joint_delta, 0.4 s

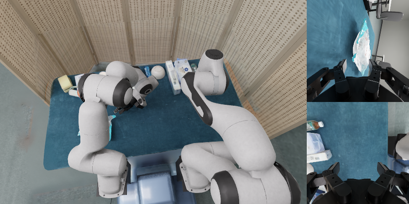R joints 1 -41 -1 -154 0 112 45, 325 -249 318, 0 0 -100, -100 -1 0, 85. L joints -12 33 -13 -121 35 90 52, 357 218 83, -45 78 -44, -26 36 90, 52. Camera -142 14 1173, 46 -3 -89, -5 -100 0

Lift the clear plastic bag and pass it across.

L514512522446528563480501
